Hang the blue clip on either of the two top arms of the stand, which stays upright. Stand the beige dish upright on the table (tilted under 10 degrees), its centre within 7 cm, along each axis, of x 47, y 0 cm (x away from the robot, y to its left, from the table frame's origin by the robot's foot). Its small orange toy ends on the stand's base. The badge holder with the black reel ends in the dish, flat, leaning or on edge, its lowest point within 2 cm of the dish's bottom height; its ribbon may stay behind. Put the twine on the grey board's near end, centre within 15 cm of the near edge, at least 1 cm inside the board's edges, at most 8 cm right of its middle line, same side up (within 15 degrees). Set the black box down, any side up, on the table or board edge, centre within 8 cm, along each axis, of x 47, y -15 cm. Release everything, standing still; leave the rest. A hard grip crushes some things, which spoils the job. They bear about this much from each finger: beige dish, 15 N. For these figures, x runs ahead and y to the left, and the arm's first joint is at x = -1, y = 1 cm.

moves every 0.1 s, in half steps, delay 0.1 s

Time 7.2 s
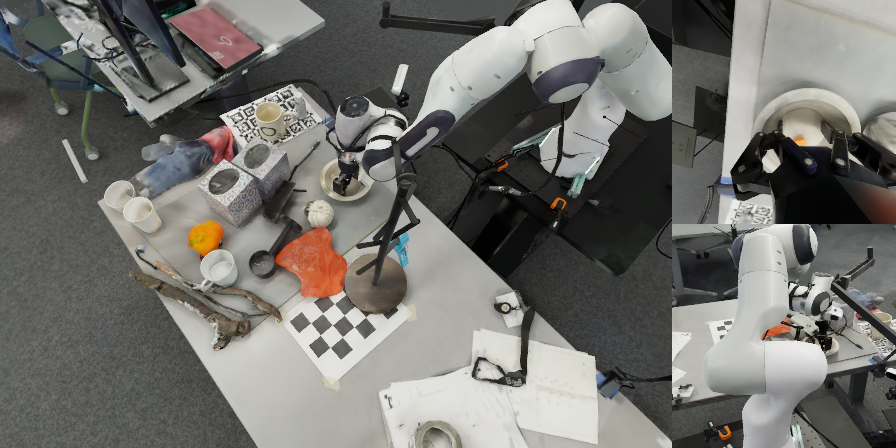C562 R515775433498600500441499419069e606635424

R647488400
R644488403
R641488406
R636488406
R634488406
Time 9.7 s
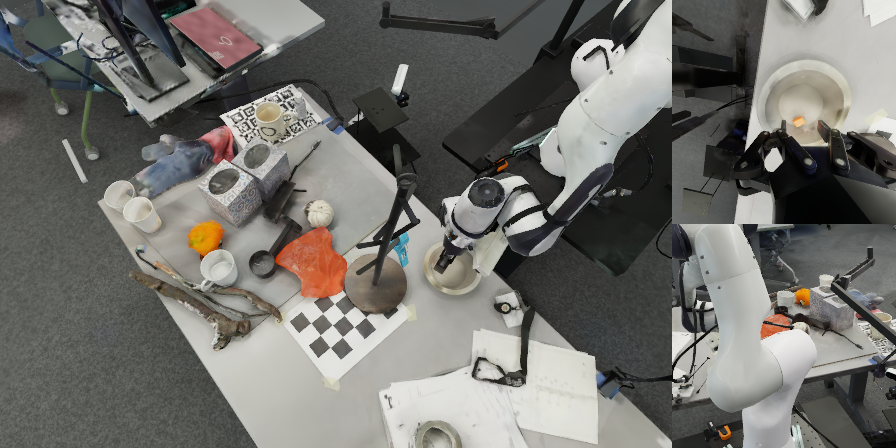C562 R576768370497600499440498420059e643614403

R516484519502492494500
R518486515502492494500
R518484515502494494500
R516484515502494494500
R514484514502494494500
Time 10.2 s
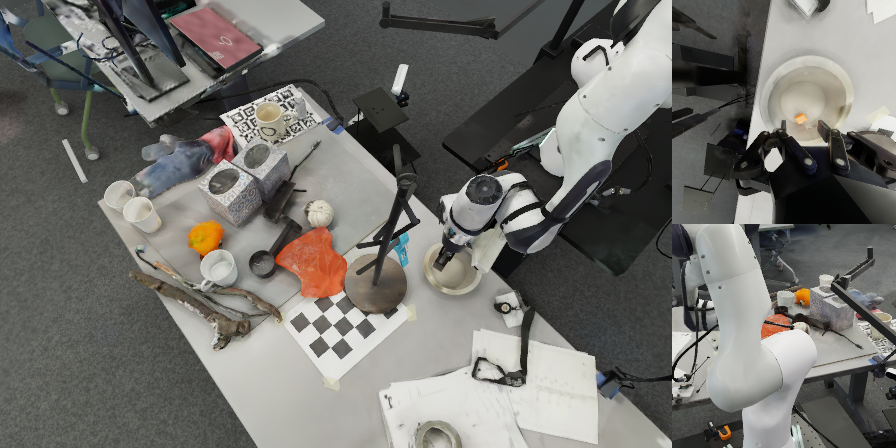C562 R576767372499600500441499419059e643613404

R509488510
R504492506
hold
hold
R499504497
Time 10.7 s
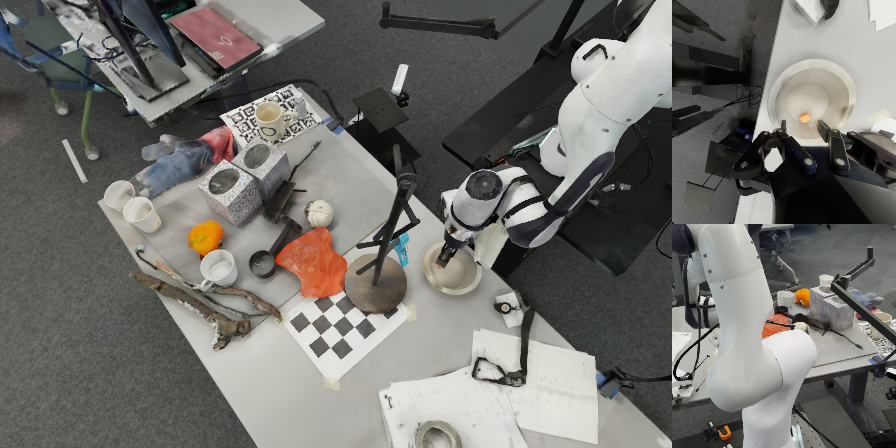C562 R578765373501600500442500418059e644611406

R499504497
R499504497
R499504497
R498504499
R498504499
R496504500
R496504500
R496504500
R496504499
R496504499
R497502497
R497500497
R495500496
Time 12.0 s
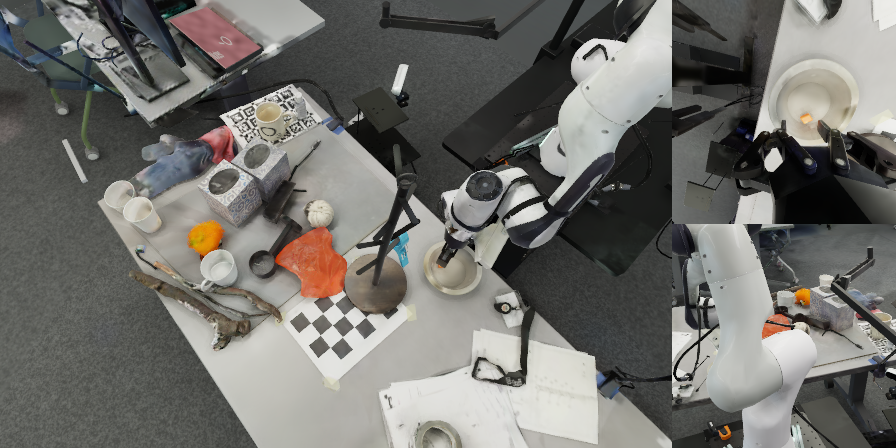C562 R578765374501600500443501418059e644612406

R495500496
hold
hold
hold
hold
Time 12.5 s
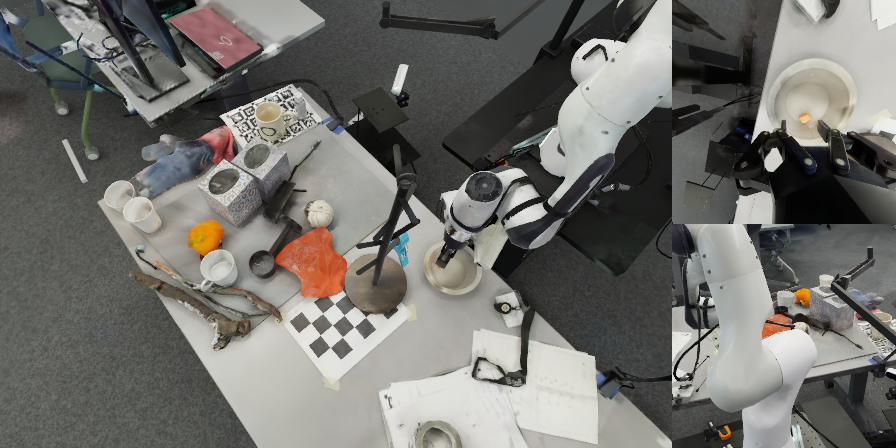C562 R577765373501600500443501418059e643612406

hold
R501502498500490500472
R501504496500478500472
R501510492500454500474
R501516487500432500485
R499520487498426499495
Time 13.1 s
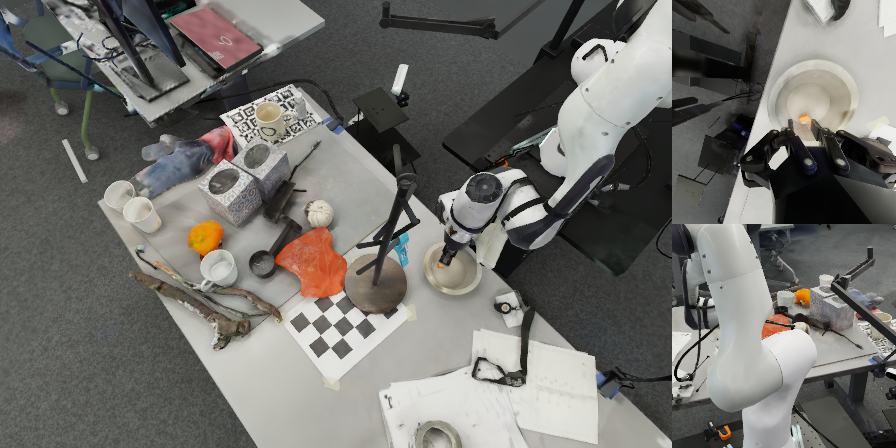C562 R578766373501600501453501412033e643612405

R496520488497426501500
R495522492497442501500
R495524492497458501500
R495528492497474501500
R495532492497484501500
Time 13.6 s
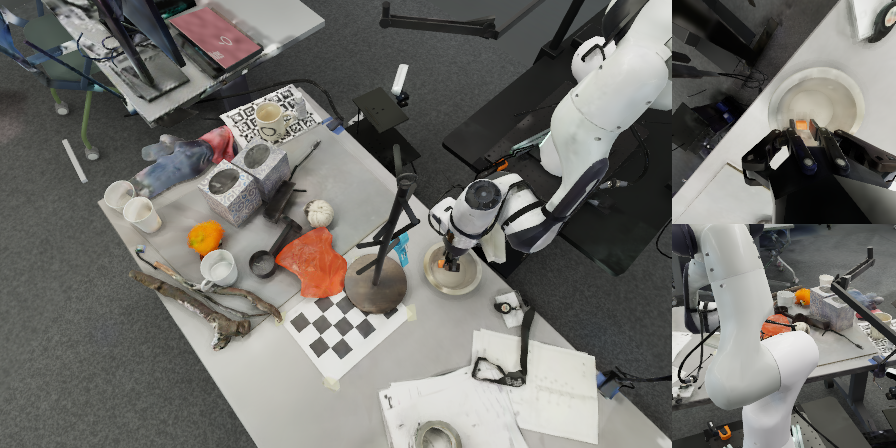C562 R578770371501600501486501401031e640614405

R496526494497490501500
R495518496497492501500
R495508496497494501500
R496502494497494501500
R496500494
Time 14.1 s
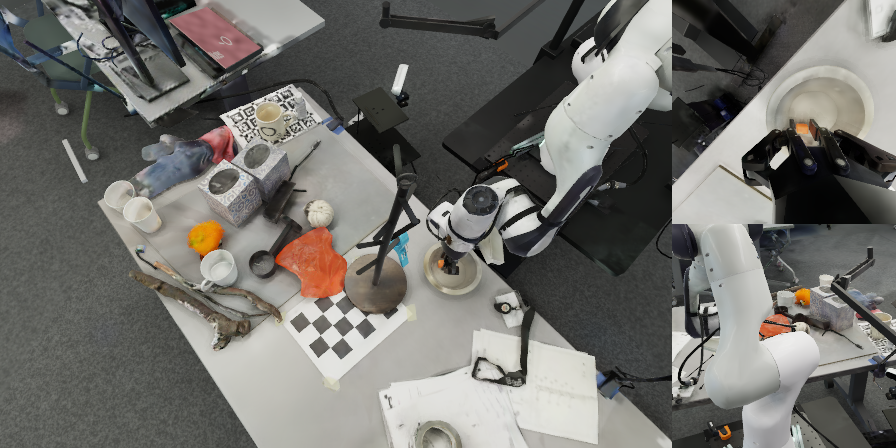C562 R578773371501600501490501400031e637617403

R498500495
hold
hold
hold
hold
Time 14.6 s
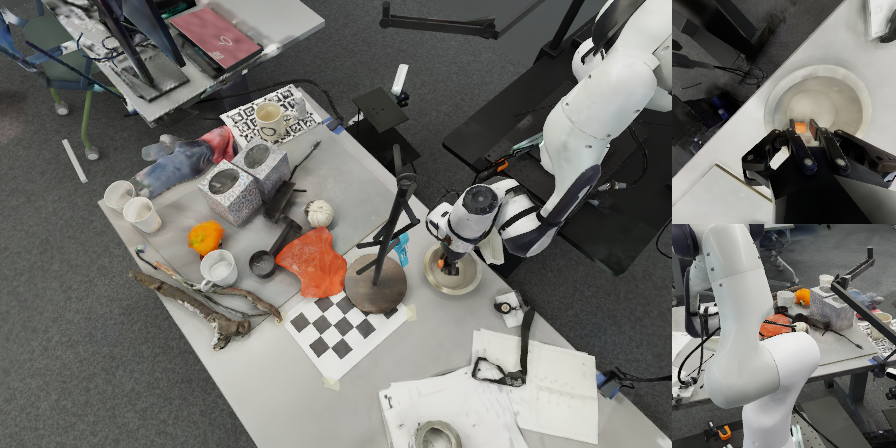C562 R577773370500600500492500400031e637617404

hold
hold
R502500501500500500470
R501500503500500500470
R501500503500500500472
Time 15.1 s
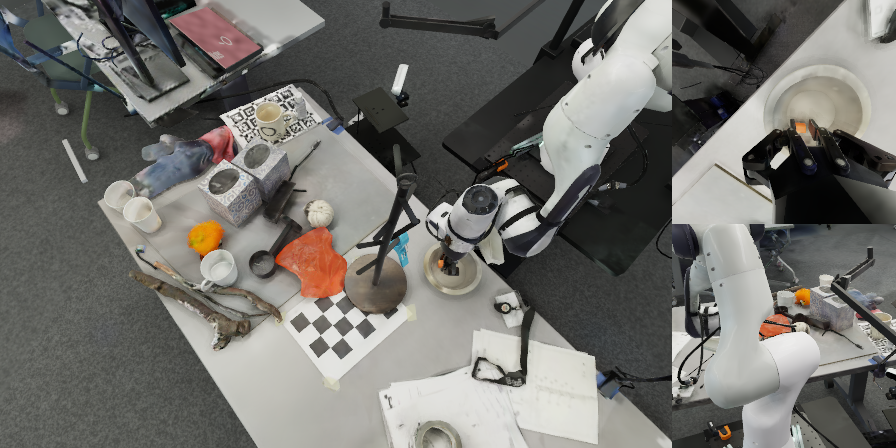C562 R577773370500600500493500400024e637617404

R501500503500500500480
R501500503500500500480
R501500503500500500480
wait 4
R501484498
R500466496
R495432490
R493400485
R490392475
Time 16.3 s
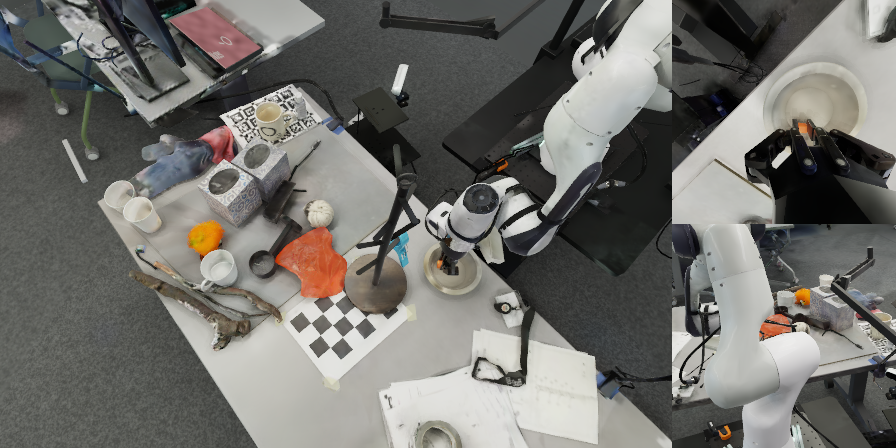C562 R576771369499600500495500400020e638615405

R491394469501506496490
R487418467502516501490
R482440468504524506490
R471460459509542516490
R460472448512556526490
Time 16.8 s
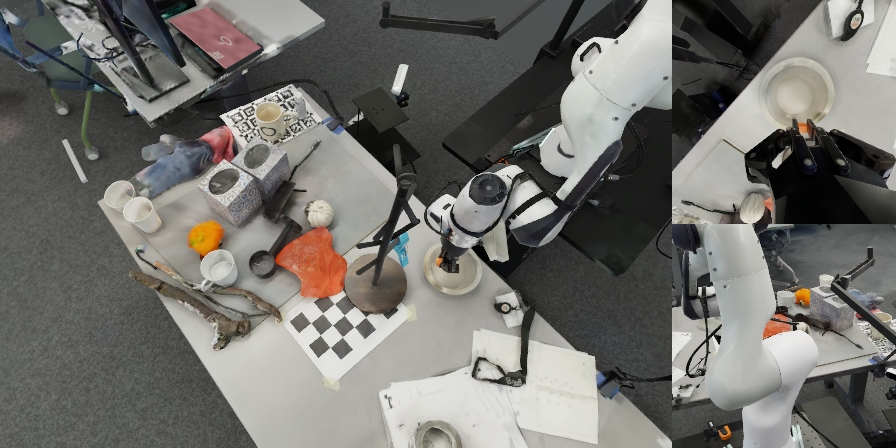C562 R571756365496600499489499401020e644610409

R437480429515568534490
R418490413515576540490
R406498410516574542490
R402504414518572541490
R412506428517564539490
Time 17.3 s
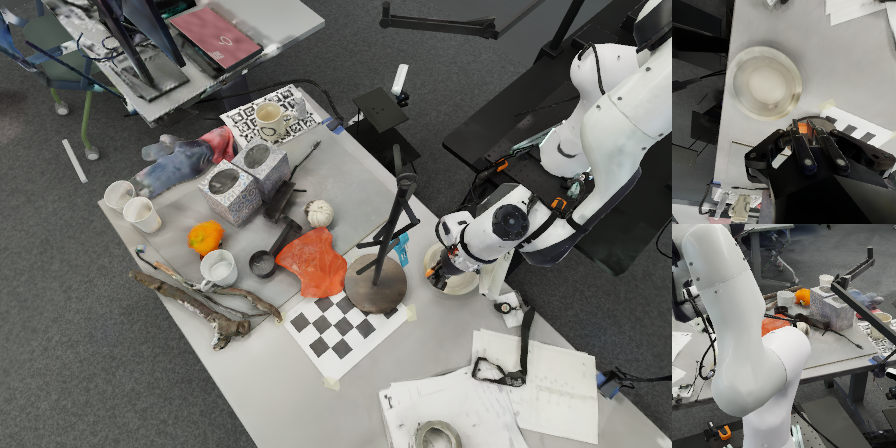C562 R562752353478597510450498413020e651615397

R420506441516556536490
R432510455513542528490
R439510464511532521490
R436528478508520514490
R430544486505512508490
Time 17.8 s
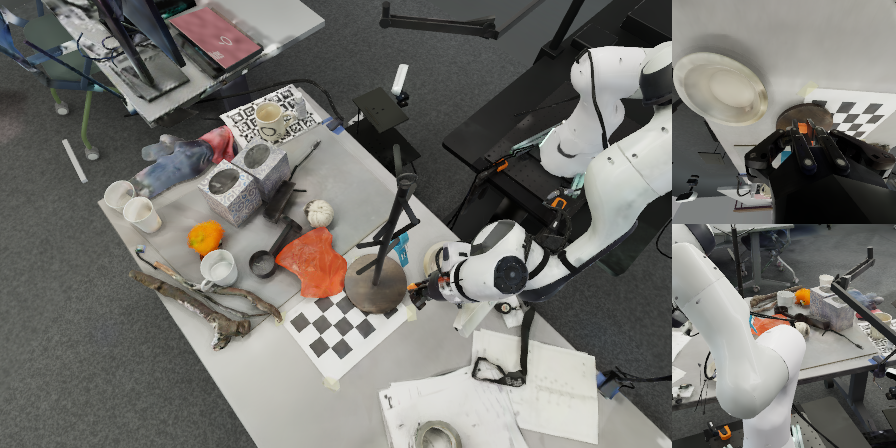C562 R550756346467591524429493430020e653630383

R433560496503508503490
R438570500500508500490
R454562491498506499490
R468550483
R483528472
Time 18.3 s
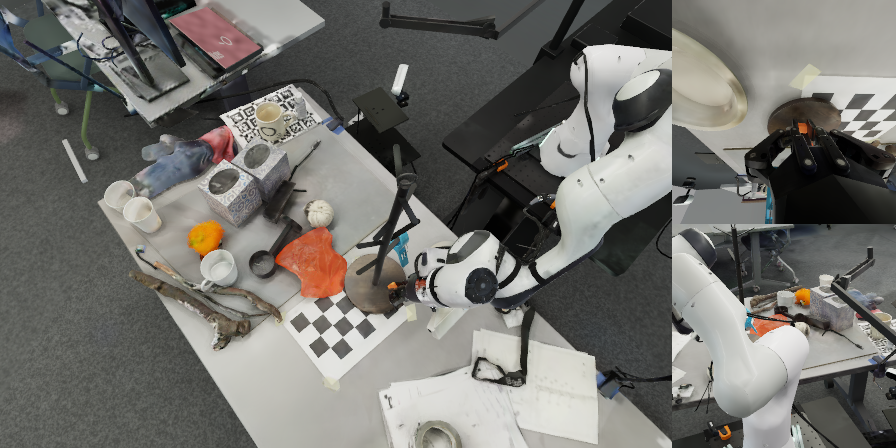C562 R539768351466589530426494433020e647641378

R493512467
R498500465494500500490
R500496466494500500490
R501494470494502500490
R503496471494502498490
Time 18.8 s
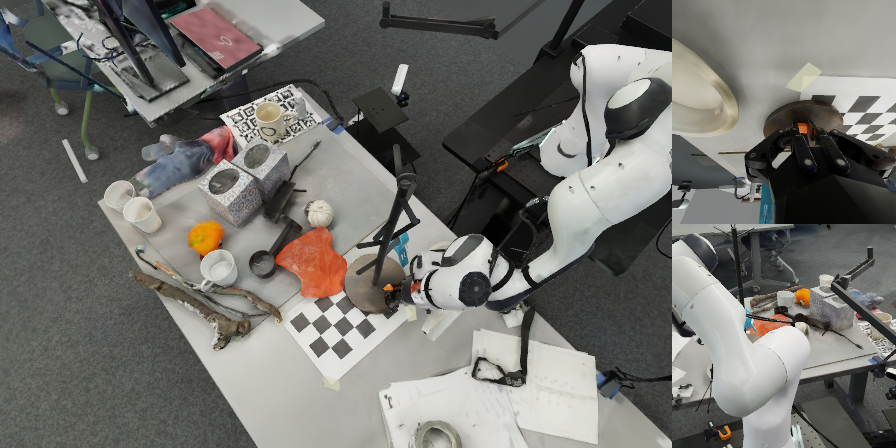C562 R538770350465589529426494433020e645644378

R502496477
R501498485
R502500494
hold
R503502503
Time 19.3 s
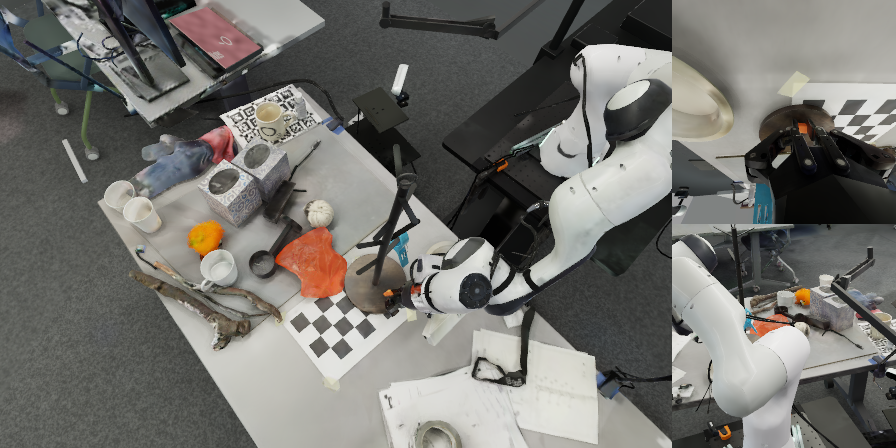C562 R538769347466590527426492433020e645645377

R502500505
R500498504
hold
hold
hold
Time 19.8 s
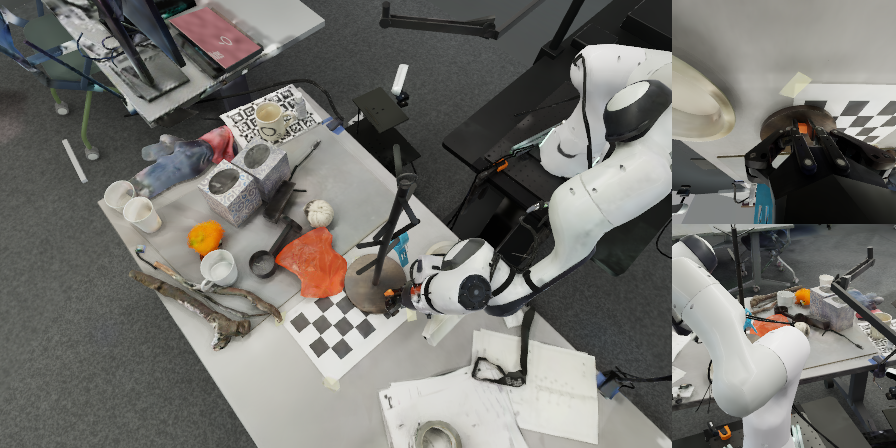C562 R538770347466590528426493433020e645645377

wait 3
R499498502500500500518
R500498500500500500518
R502498501500500500518
R503498499500500500510
R508482495
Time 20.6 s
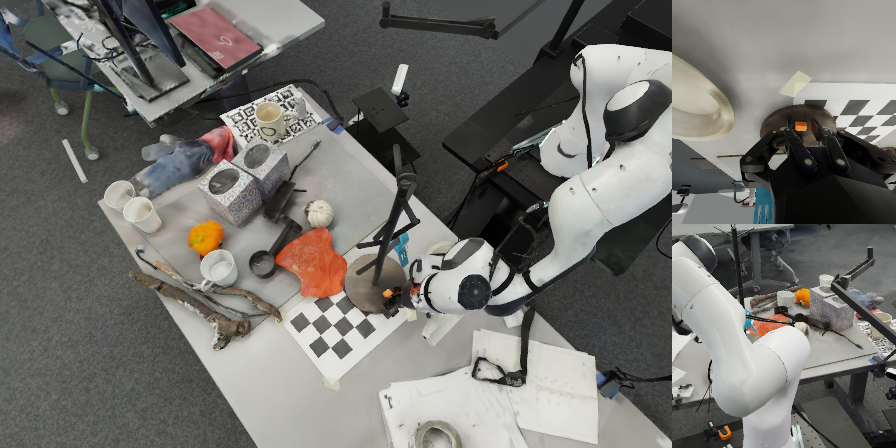C562 R538770347466590528426493433038e645645377

R512468490
R531438482
R546414475
R563410475
R577418484
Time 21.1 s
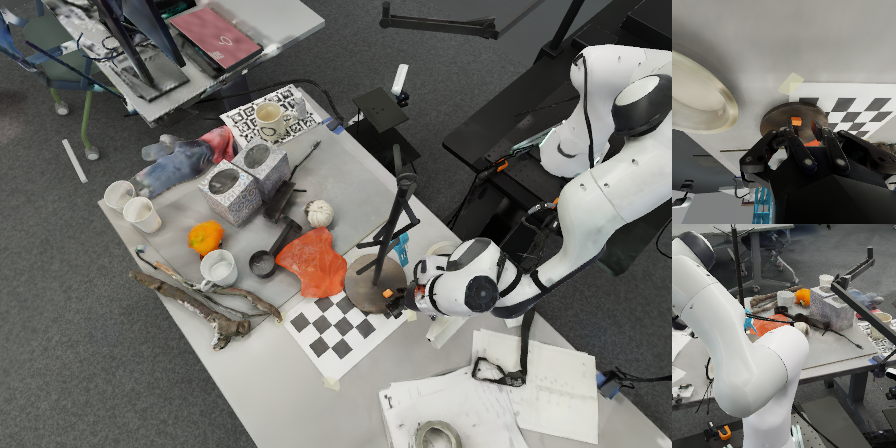C562 R541760342466590527426493433038e649641378

R578442498500492496512
R572462508499484491512
R587474514498470484511
R602478513493460478500
R638478508489448472500
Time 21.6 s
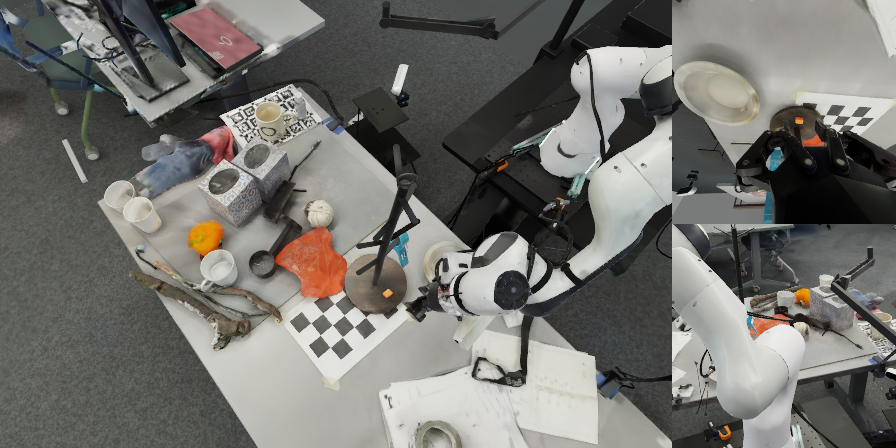C562 R551753340469592525432497427050e655631382

R668476504487440467500
R690474502486434465500
R698470503486432465500
R686470507484436468500
R670472509484442470500
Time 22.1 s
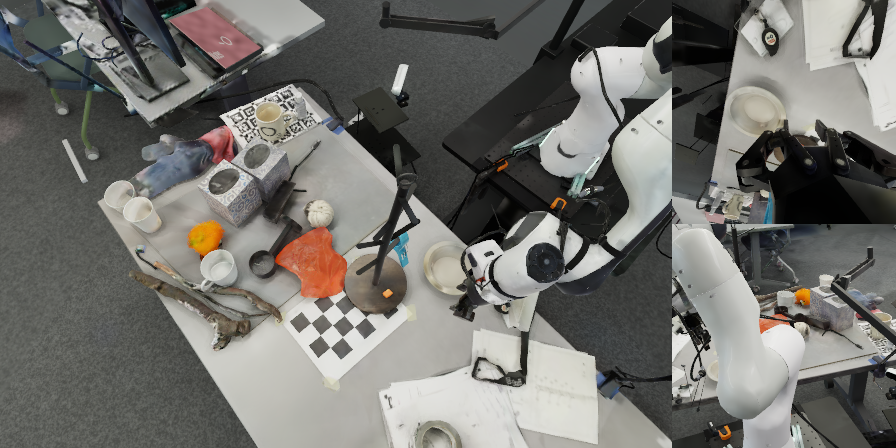C562 R583750338486598510466505406051e658615395

R639476512486450475500
R615480512487458478500
R586488509487468484500
R567496509490476488500
R561514508492486493500
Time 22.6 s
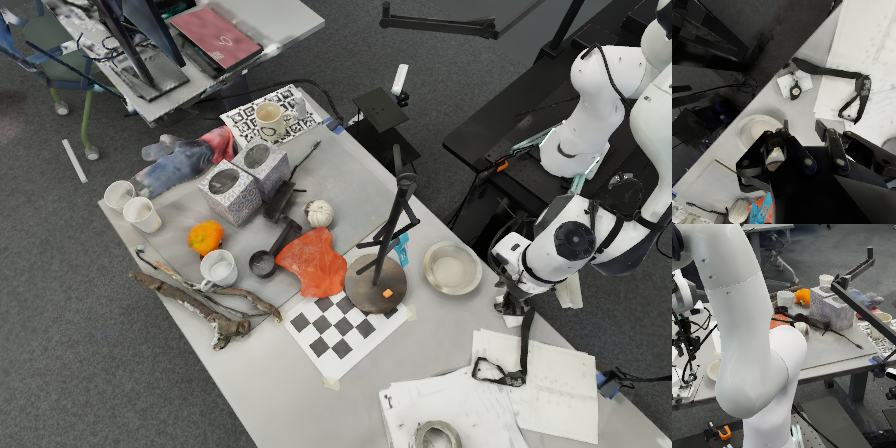C562 R602748338498600503491503400051e659606406

R562528506494492498500
R556534504
R546536503
R529526503
R514518503
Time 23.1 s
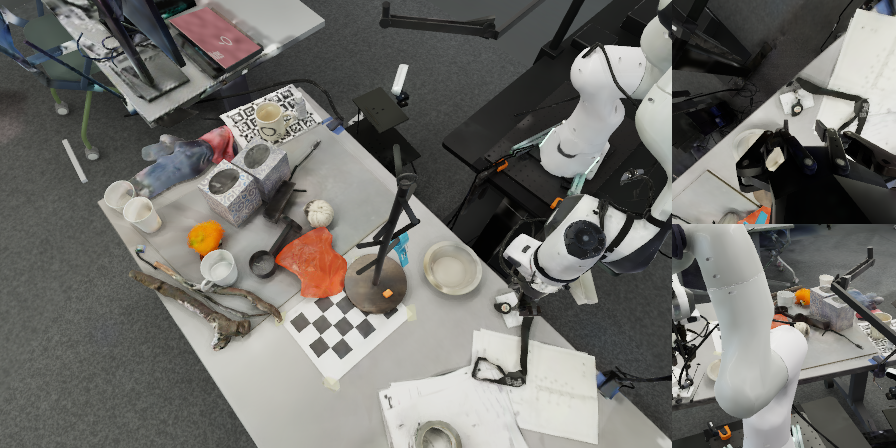C562 R611751338501600502497502400051e660606407

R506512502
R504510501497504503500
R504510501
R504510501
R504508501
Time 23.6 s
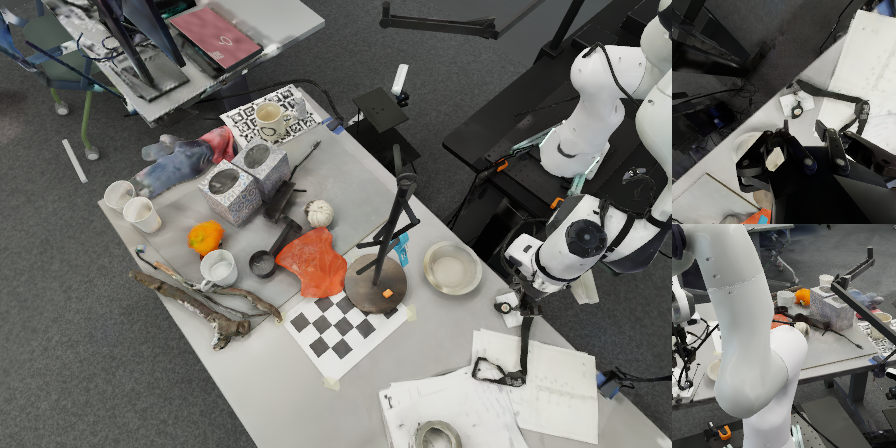C562 R612752338501600501497501400051e660606407

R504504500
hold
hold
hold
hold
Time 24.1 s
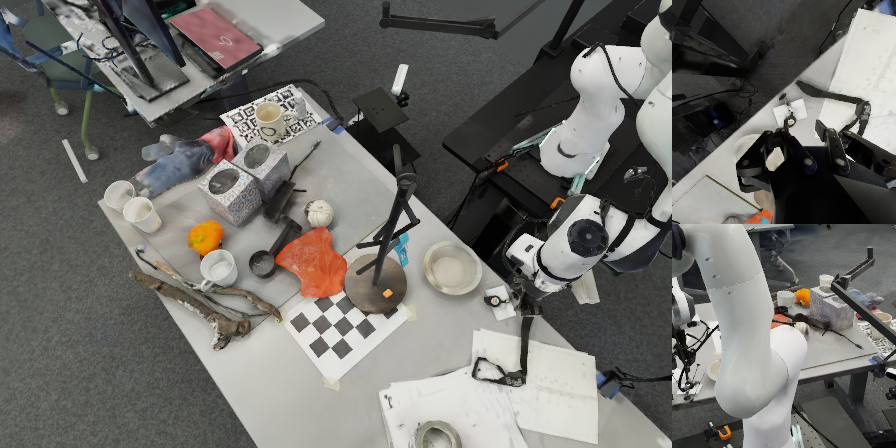C562 R613753339500600500496500400051e660606406

hold
R486502508500502500500
R475506516500506500500
R466516521500508500500
R460524527500508500500
R468550522
R477572515
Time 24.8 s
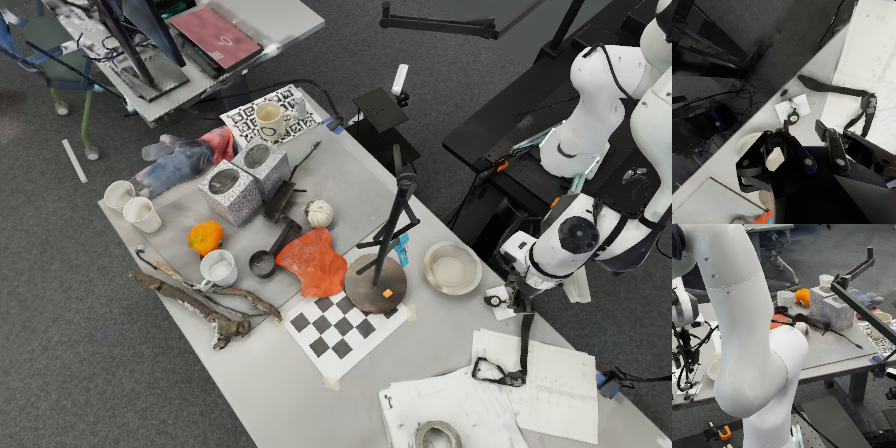C562 R609755341500600500491500400051e659607405

R488586508
R492594503
R493580497
R490562492
R489536489
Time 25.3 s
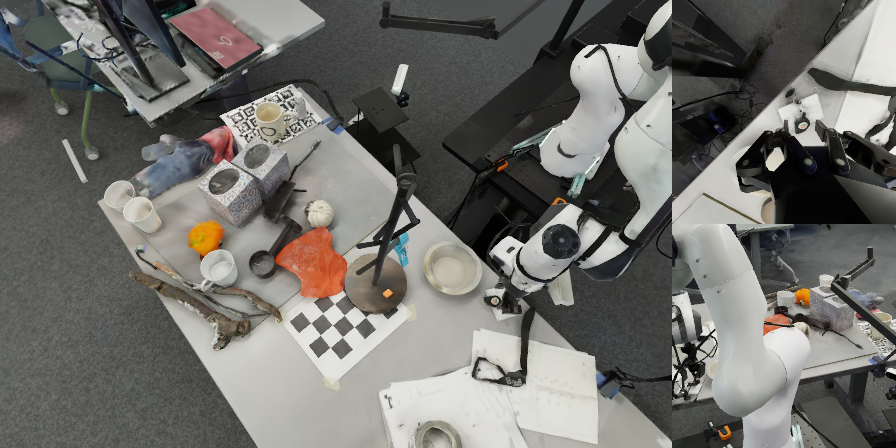C562 R609769344500600501489500401051e656613398

R487518489
R489506489
R491500490
R492500493
R492502493
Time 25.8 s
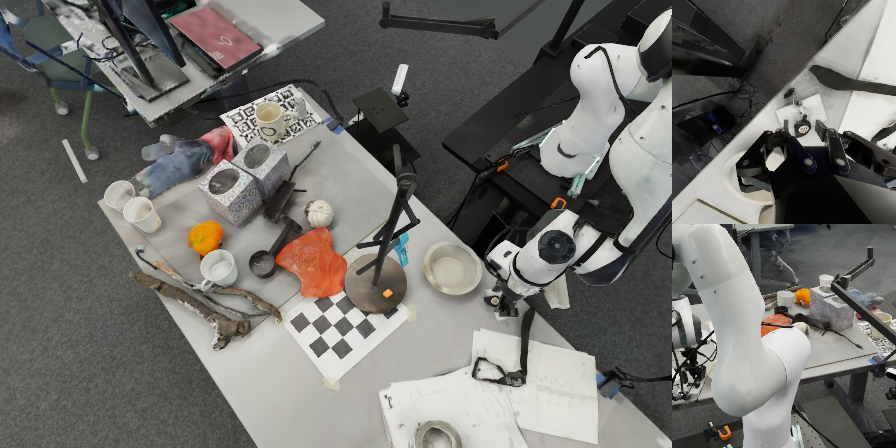C562 R608772343500600501490501401051e655616395

R493502495
R494502498
hold
hold
R504502500
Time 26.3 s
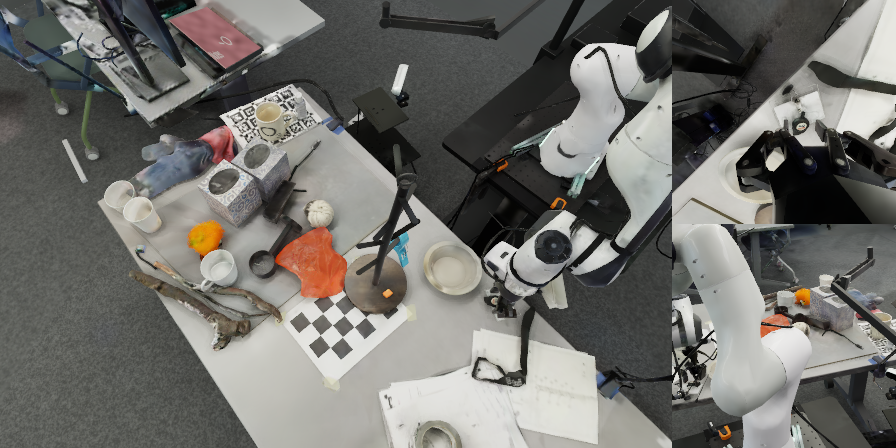C562 R607772342500600500491500400051e654616395

R504500500
hold
hold
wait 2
R501498503500502500460
R501498503500502500460
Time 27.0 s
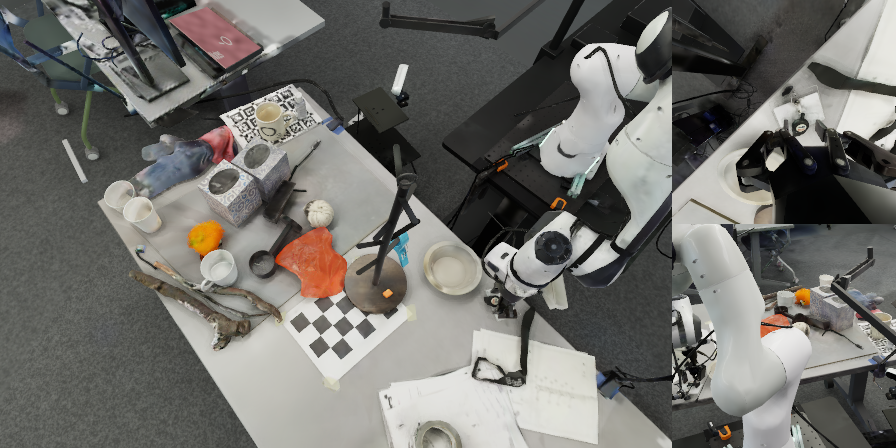C562 R607772342500600500492500400050e654616394

R501498503500502500460
R501498503500500500462
R501498503500500500469
R501498503500500500469
R501498503500500500469
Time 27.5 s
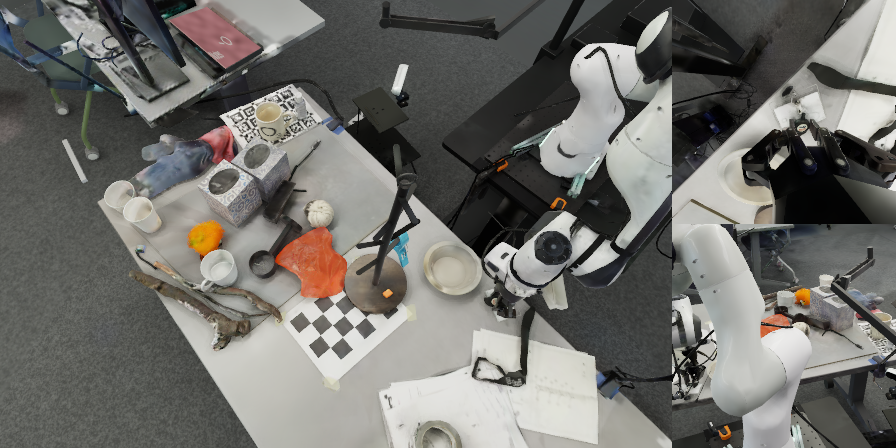C562 R607772342500600500491500400031e654616395

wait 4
R496484505
R493468508
R482436514
R472406522
R463400535502498501490
R458404544
R443424560511498500490
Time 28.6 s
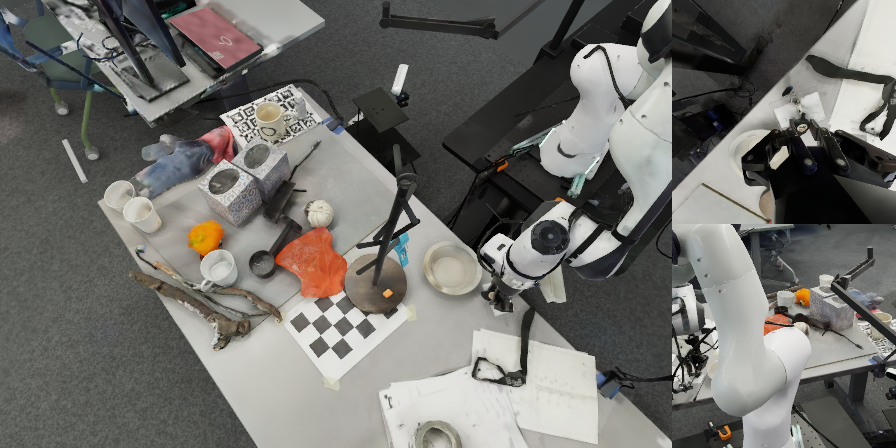C562 R602762344501600500490500400031e654611400

R431444570519498501490
R412464580525498501490
R394476582527498502490
R396486571525498501490
R400494560523498502490
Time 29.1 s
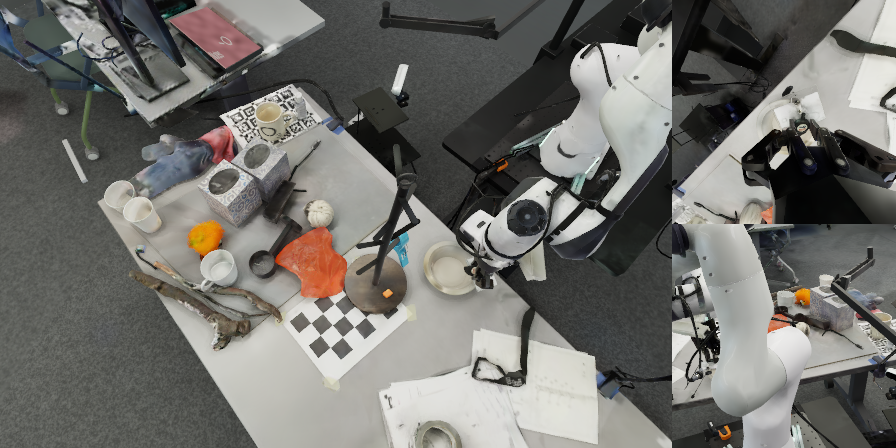C562 R589752358503599510490511401031e653607407

R415512544520496503490
R430526531516494504490
R447554521514494503490
R456574513509494504490
R466584506507494503490
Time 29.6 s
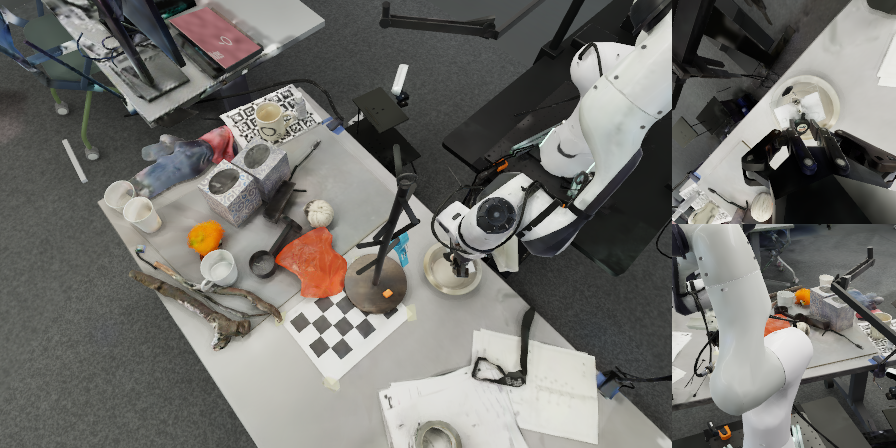C562 R578754367504598519489519402031e649610405

R470586495503494503490
R475574488500496504490
R476560484499496504490
R479540483498496506490
R479526481496496505490
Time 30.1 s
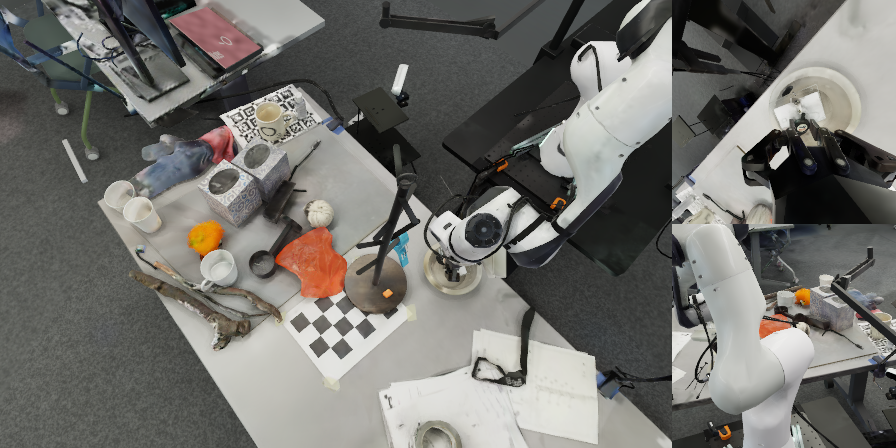C562 R577766369504597522490523403031e645617398

R481516482496496505490
R483512483497498503490
R482510485
R484510485
R485512490
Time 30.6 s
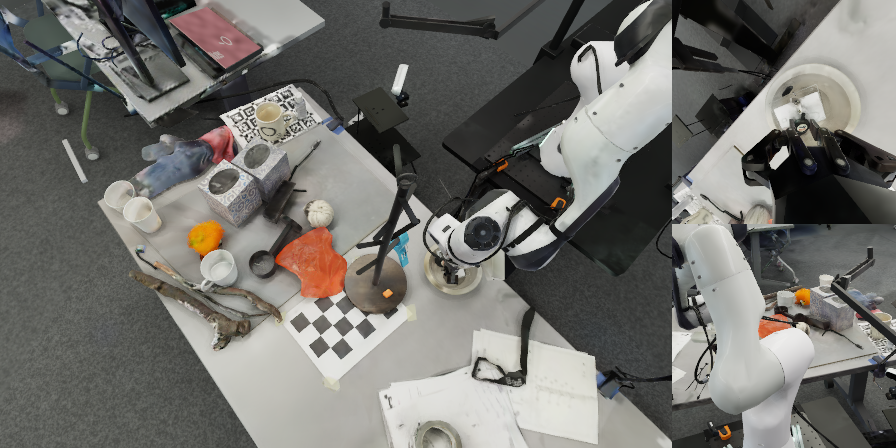C562 R576767368503597522490522403031e644618397

R490510494
R494506498
hold
hold
hold
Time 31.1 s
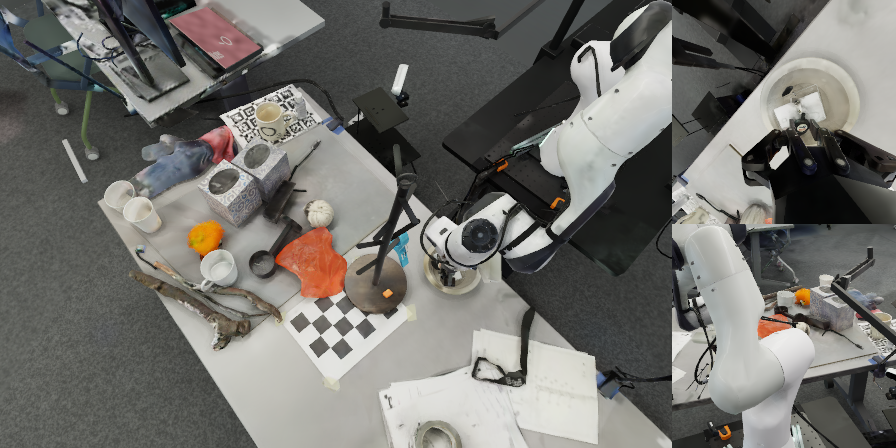C562 R574769367502598521491521403031e643620396

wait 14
R504500501
R503500503
R503500503500500500514
R504500501500500500513
R502498501500500500513
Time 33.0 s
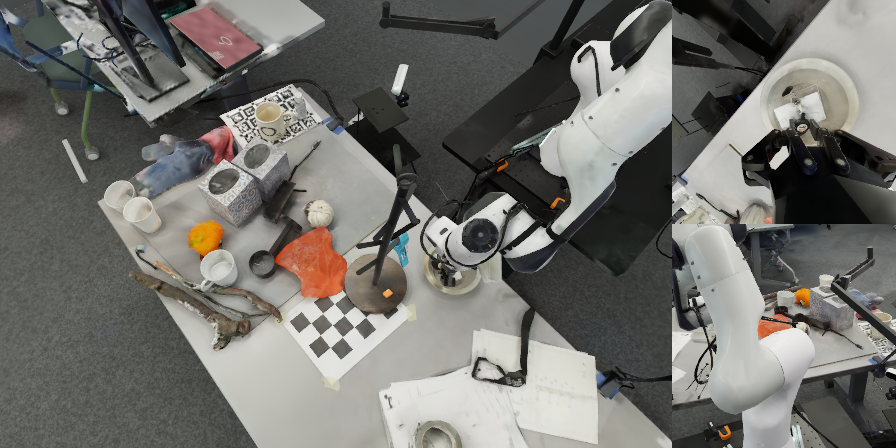C562 R574768367502598521491521403034e643620396

R500498500500500500507
R500482496
R500468494
R499450497
R499436504
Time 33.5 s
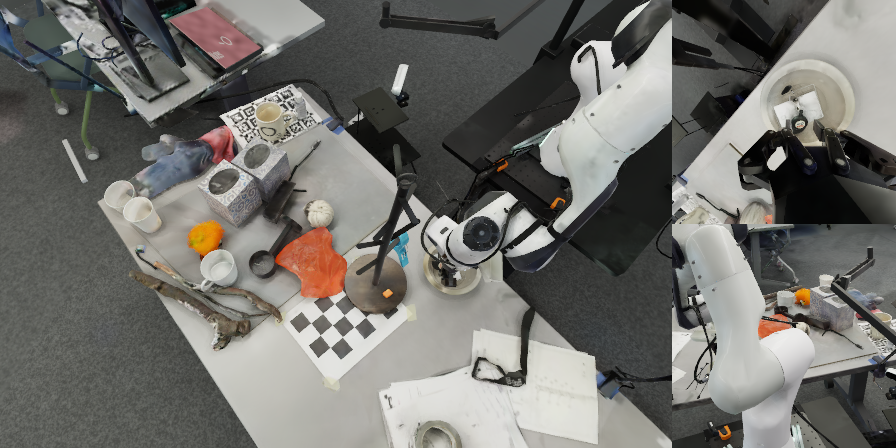C562 R574766366502598520491520402044e644618397

R497436520497498501500
R493444534493498502500
R489448569484498502500
R481448594478498502500
R470452606473498503500
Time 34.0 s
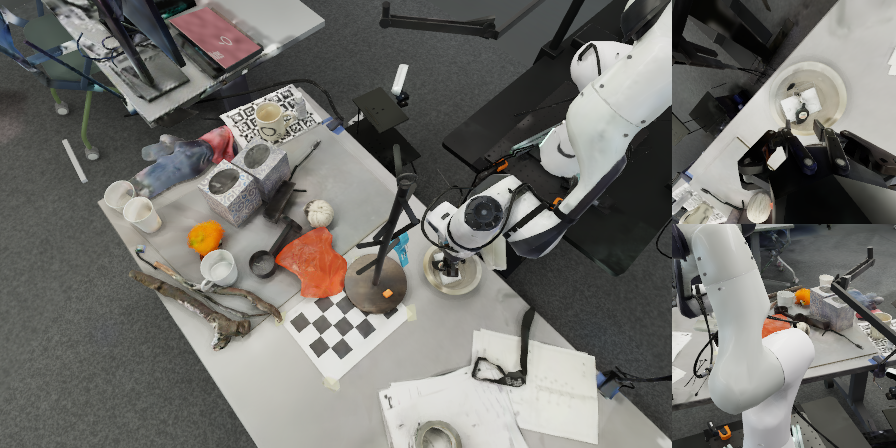C562 R573757370502599514491514401044e646612405

R466452607473500505500
R460460594476504506500
R455470584482508508500
R432480588488514510500
R408486595491518512500
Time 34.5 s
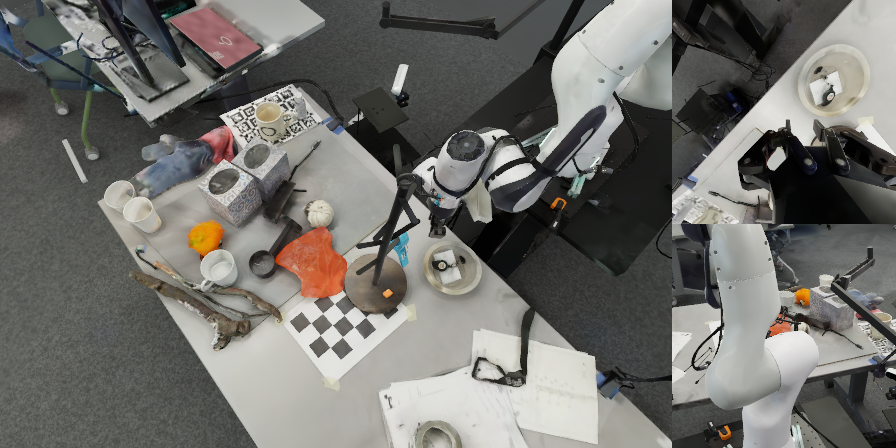C562 R565749389500600500488500401044e644604420

R386492608491520514500
R370494617492522514500
R354496607492524514500
R344502595494526515500
R340510565496520511540
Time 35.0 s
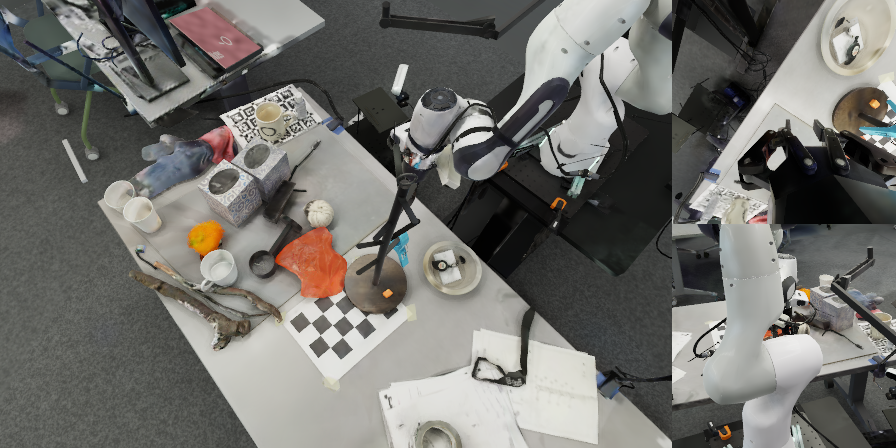C562 R547746410492599493474491404044e638605426

R341518542498516510540
R330526512500508504540
R319530493502504501531
R314534472503500499522
R315538457503500497512
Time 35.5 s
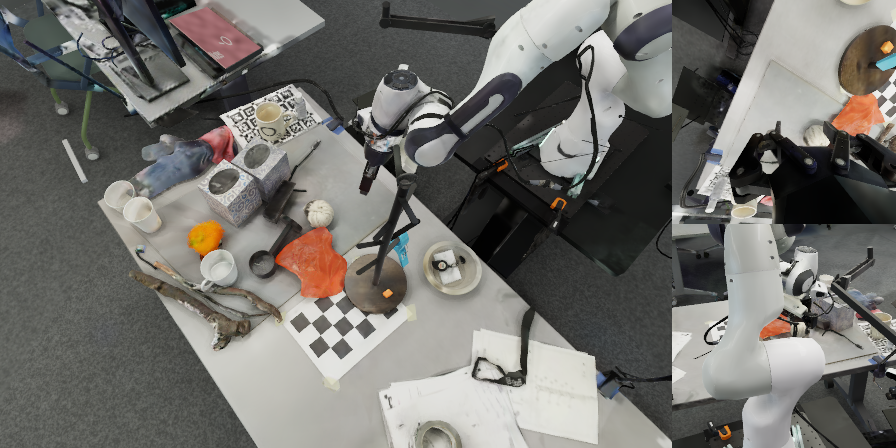C562 R521744417485599491466486407080e626613424

R338542453
R358544452
R388542462
R413538471
R443532482
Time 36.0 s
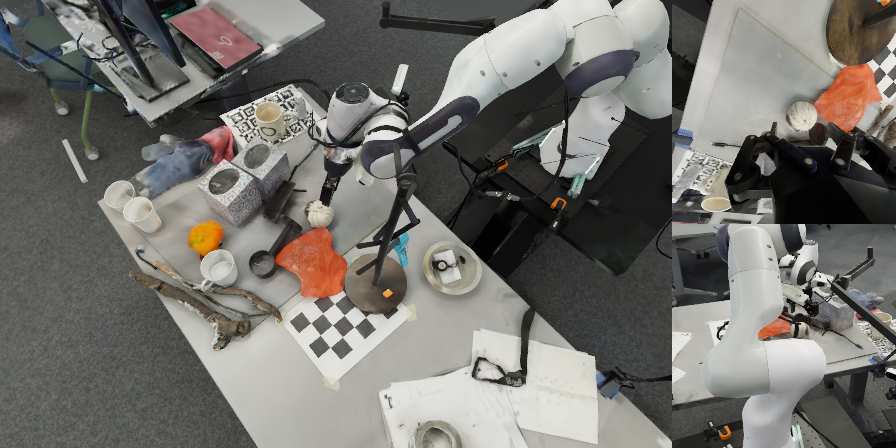C562 R497746411485599491467487407087e613627420

R461526489
R477522493
R483520494
R488520493
R490520494
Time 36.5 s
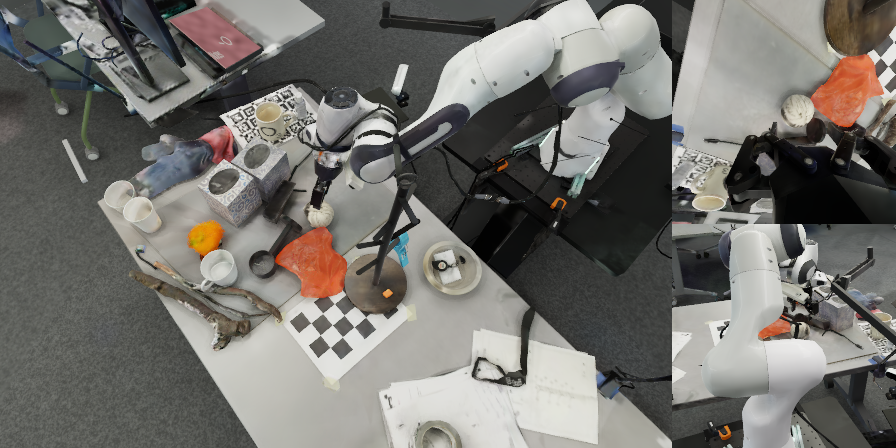C562 R493747409486599492467487407087e610633419

R489520496
R490514498
R494506500
hold
R501496503
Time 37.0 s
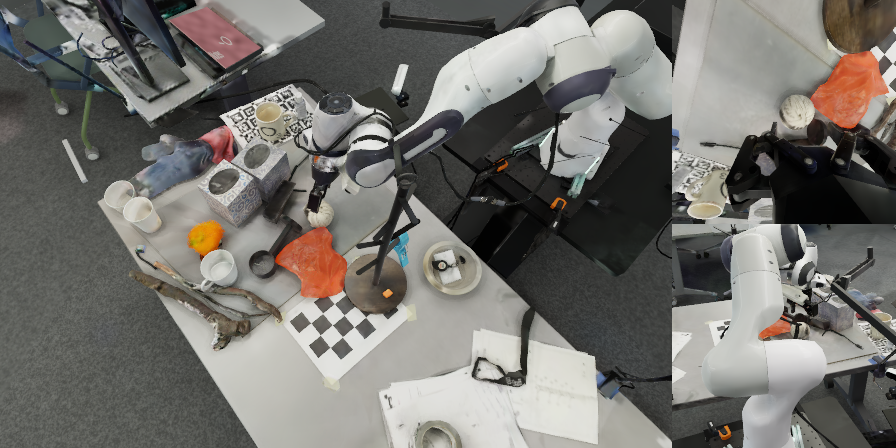C562 R491750409487599492465488407087e608636419

R503494503
R505496504
R506496502
R506496500
R506496500
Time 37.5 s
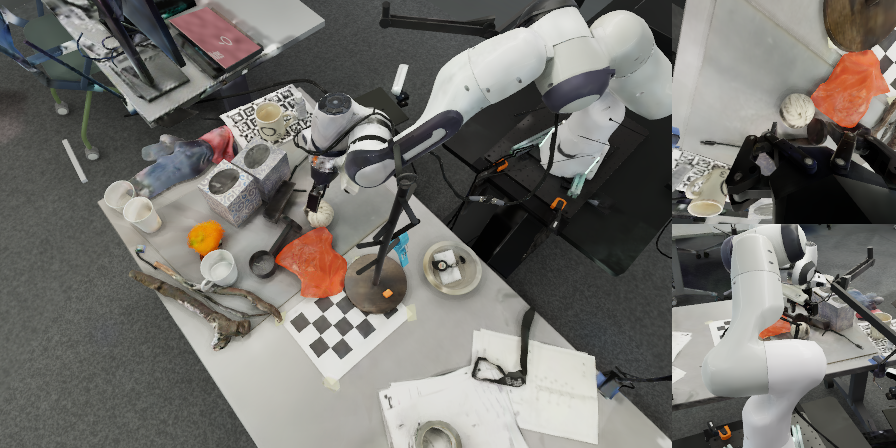C562 R491750409487599493466488407087e608636419

R504496500
R504496500
R504496500
R504498500
R504498500
R506500500
R506500500
R504500501
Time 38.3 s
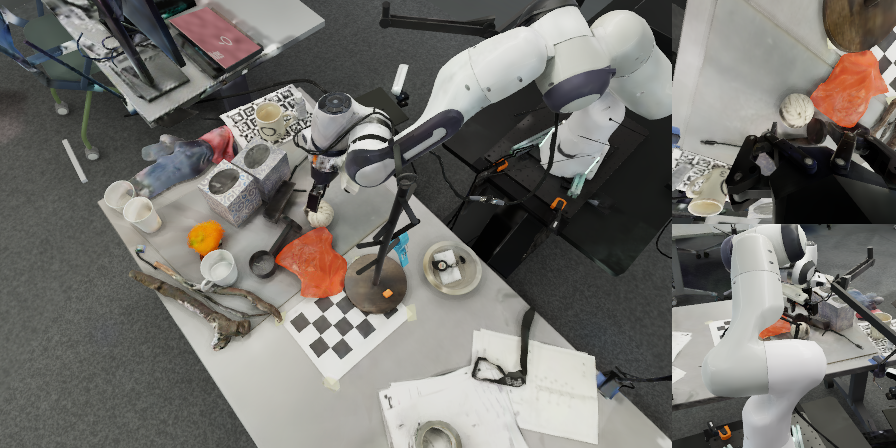C562 R491750409487599492466488407087e608636419

hold
hold
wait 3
R501506498498510499500
R501512498496520499500
R500524494494538498500
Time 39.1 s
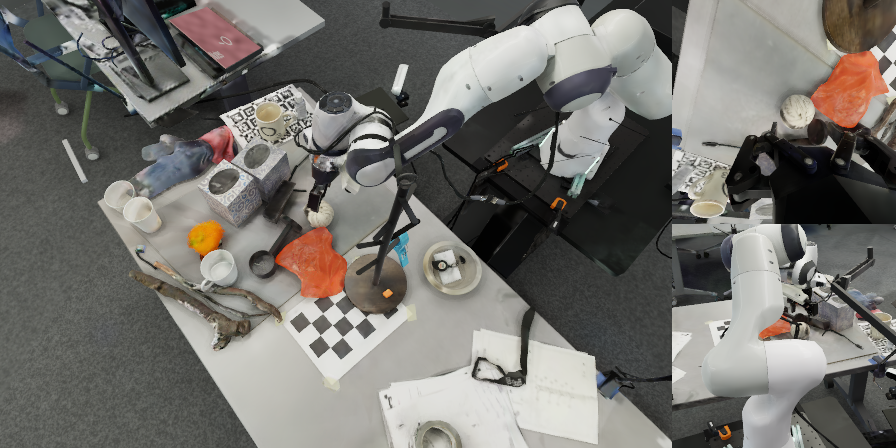C562 R492750409487599492463488408087e608635419

R499534491493552497500
R496538488493554497500
R491542490492552499500
R484552492495536502500
R478560496499522504500
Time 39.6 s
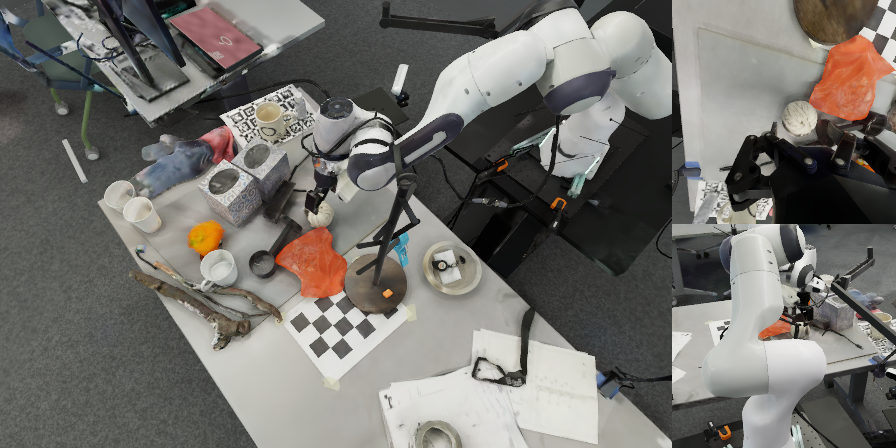C562 R494754408489599491439487422087e608637418

R472574496500512504500
R466584493500506506500
R461578489500504506500
R462568488499502508500
R462546488497502507500
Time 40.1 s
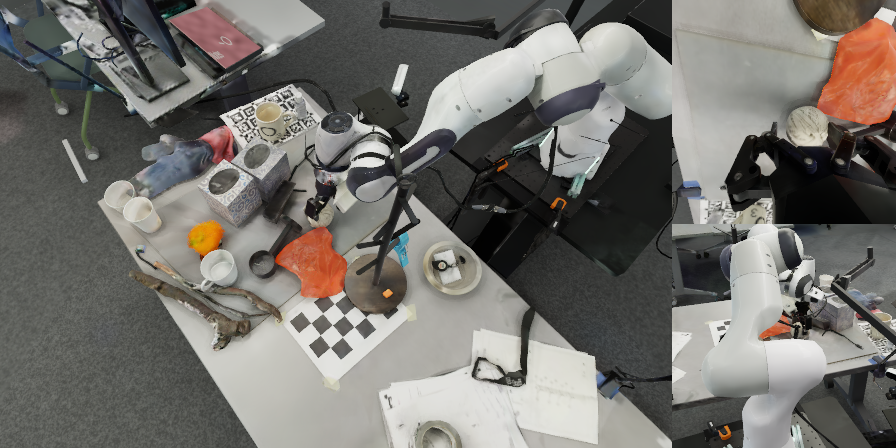C562 R494764408490599493434488426087e605642416

R468534494498502506500
R469524497498504506500
R471518497496504505500
R474516496496502505500
R474514494496502505500
